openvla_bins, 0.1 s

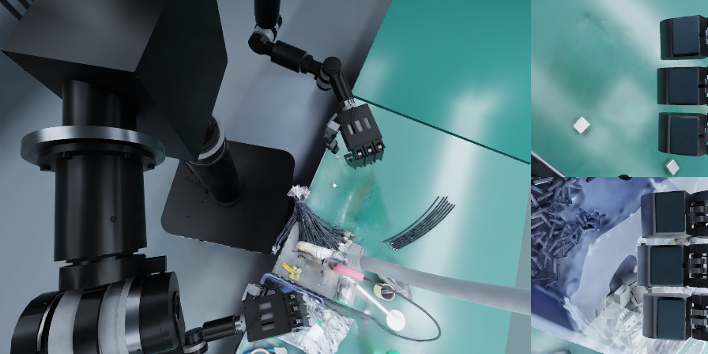R 67 409 813, 22 48 85, -88 -28 39, 16, tips -112 -70 126, -91 -90 122, -68 -108 122, -46 -126 115. L 275 -80 888, 2 20 98, 84 53 -13, 31, tips -112 68 129, -101 102 127, -78 123 128, -54 140 120. Base. Camera 920, 0 -32 -95

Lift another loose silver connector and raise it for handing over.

128 128 129 129 128 128 34 128 127 127 128 128 128 128 128 128 128 128 128 128 128 128 128 128 128 68 128 128 128 128 128 128 128 128 128 128 128 128 128 128 128
